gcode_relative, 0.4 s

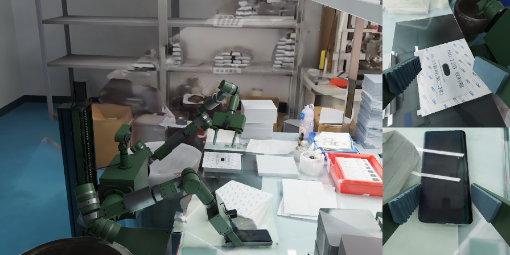R 619 -529 26, 56 9 -82, 17 -99 0, 75. L 543 107 108, -17 -65 -74, -97 26 0, 86. Base. Camera 617 -1776 873, -11 93 -34, 99 12 0

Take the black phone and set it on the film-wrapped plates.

T1 G91 G1 X0.6 Y-4.1 Z17.9 A0.0 B0.0 C0.0 S34.0
T2 G91 G1 X0.0 Y0.0 Z0.0 A0.0 B0.0 C0.0 S86.0
